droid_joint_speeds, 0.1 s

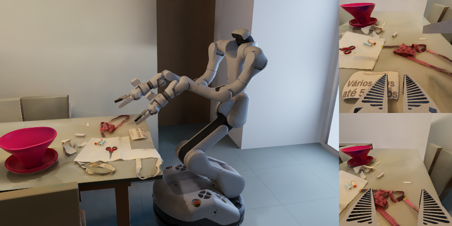R joints -67 1 1 -102 1 -54 -1, 521 -230 147, 91 0 -42, -2 -100 -3, 119. L joints 66 -21 22 -87 -6 58 28, 436 -74 64, 77 -10 -63, -13 -99 0, 41. Base. Camera 957 1756 813, -36 -87 -34, -93 38 0

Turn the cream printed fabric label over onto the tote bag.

[0.00, 0.00, 0.00, 0.00, 0.00, 0.00, 0.00, 0.01, -0.03, 0.02, 0.00, 0.24, 0.00, -0.23, 0.00, 0.66, 0.000, 0.000, 0.00]
